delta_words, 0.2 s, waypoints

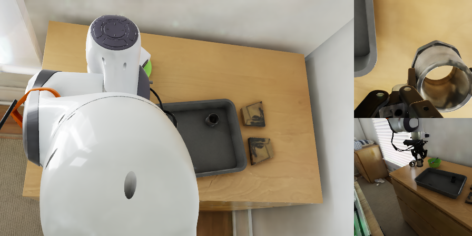R 8 764 269, 1 100 0, -99 1 -16, 53. Camera 850, 22 93 31, 97 -23 0

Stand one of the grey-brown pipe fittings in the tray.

R right 10 up 19 near 5 tipaway 0 close 40
